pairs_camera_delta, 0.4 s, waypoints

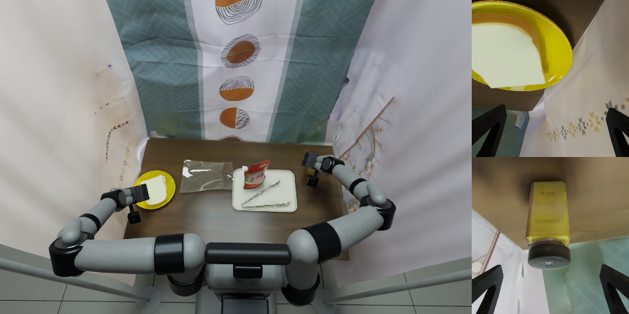R 380 28 1243, 19 1 98, -94 -30 18, 86. L -436 162 1122, -20 9 97, -95 23 -22, 89. Camera 1186, 1 -53 -85

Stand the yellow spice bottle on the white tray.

R: position x=+6 y=+7 z=+41 rotation rx=-0.6 ry=-1.0 rz=-1.7 grip=+1 | L: position x=+0 y=+0 z=+0 rotation rx=+0.1 ry=+0.0 rz=-0.1 grip=+1
